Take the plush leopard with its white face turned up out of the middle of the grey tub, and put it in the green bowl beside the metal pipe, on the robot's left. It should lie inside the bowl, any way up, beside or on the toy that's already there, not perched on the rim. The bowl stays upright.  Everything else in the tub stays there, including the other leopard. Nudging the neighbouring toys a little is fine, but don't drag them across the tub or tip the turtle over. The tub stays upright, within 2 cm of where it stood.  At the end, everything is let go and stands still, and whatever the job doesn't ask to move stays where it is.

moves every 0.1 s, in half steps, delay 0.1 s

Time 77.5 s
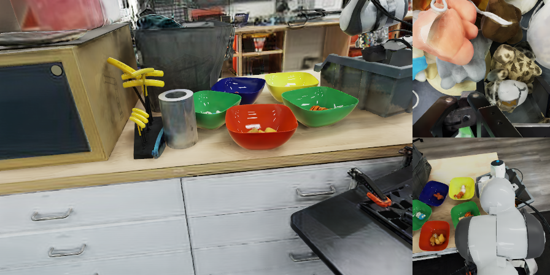C529 R651591477516596477418500443049e620458397

R506514501500500500460
R503512500500500500462
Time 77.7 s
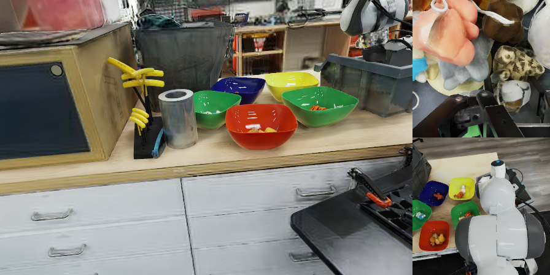C529 R651591477516596478418500443036e620458397

R503512500500500500466
R503512500500500500467
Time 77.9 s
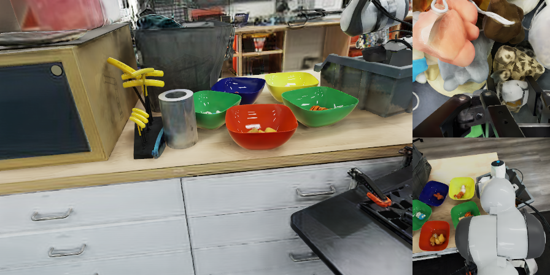C529 R651591477516596478418500443033e620458397

R503512500500500500468
R504510502
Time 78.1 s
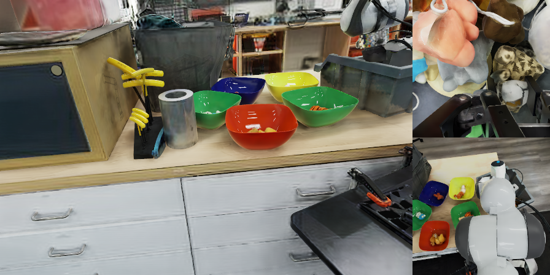C529 R651592477516596478418500443032e620458397

R504510502
R504510502
R504510502
R501496504
R499480508
R492450516
R487420522
R480382530
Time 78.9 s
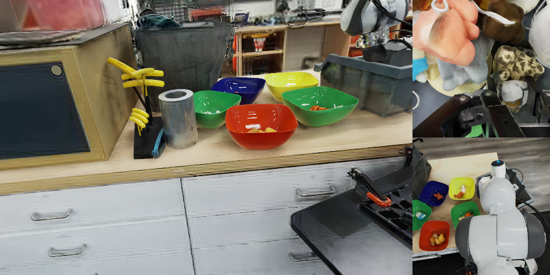C529 R651591478516596478418500443032e620457397

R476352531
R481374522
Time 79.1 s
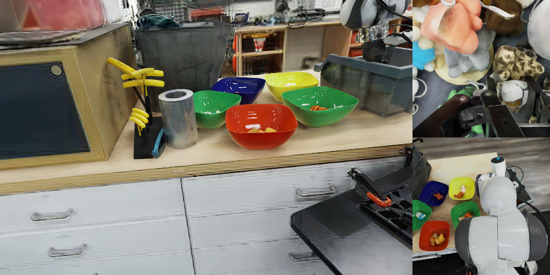C529 R650585480515597479418500443032e620456396

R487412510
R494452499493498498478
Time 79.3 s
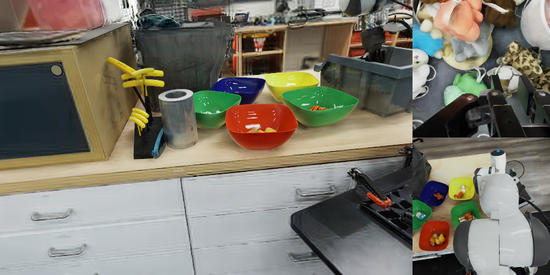C529 R649576483514597480418500443018e620453393

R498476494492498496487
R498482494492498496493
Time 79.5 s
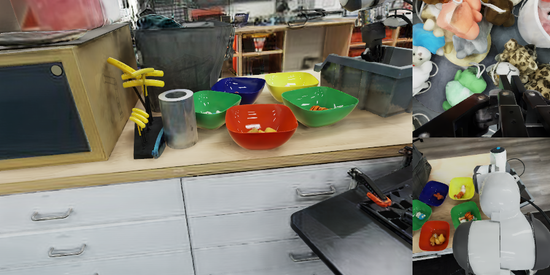C529 R648574483514597480418500443004e620452392

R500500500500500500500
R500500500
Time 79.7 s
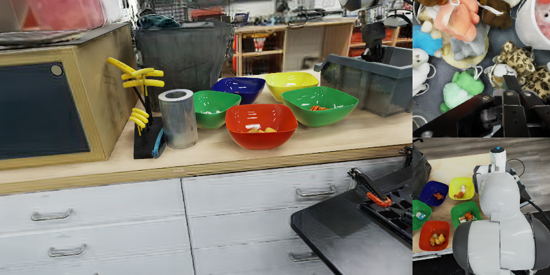C529 R648574482514597479418499443000e620452392

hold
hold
